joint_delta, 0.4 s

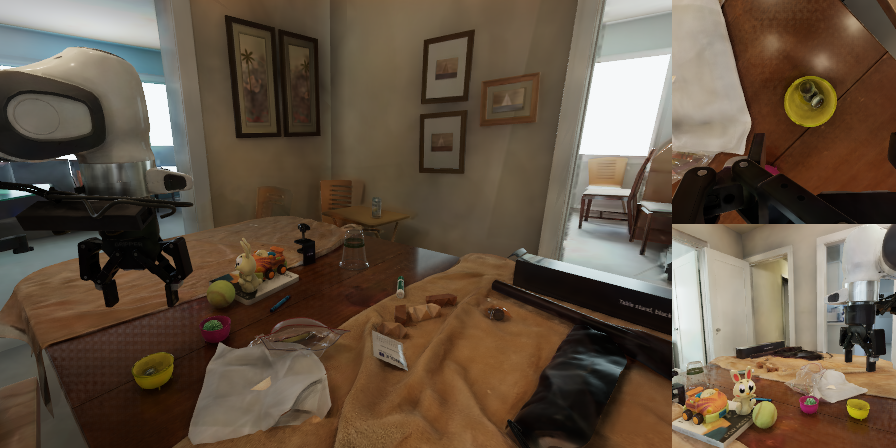R joints 13 -33 1 -173 0 139 -35, 289 69 140, 0 0 -100, -76 65 0, 89. Camera 213 -468 385, 63 73 -25, 76 -65 0

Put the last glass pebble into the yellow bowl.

R501500501498504503500500
